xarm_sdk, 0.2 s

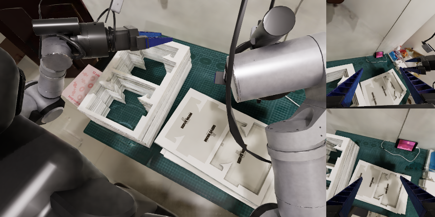R 435 -314 299, 51 16 -84, 28 -96 -2, 103. L 460 -56 346, 67 -69 -27, -48 -69 54, 103. Camera 105 -329 798, 31 33 -89, 47 -87 -16
right.set_servo_cartesian([434.6, -314.1, 299.2, -178.9, -32.4, 15.4])
right.set_gripper_position(850)
left.set_servo_cartesian([460.3, -56.1, 345.9, 116.8, -52.6, 22.6])
left.set_gripper_position(850)

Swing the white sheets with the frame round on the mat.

left.set_servo_cartesian([396.9, -126.4, 333.5, 117.3, -41.6, 13.2])
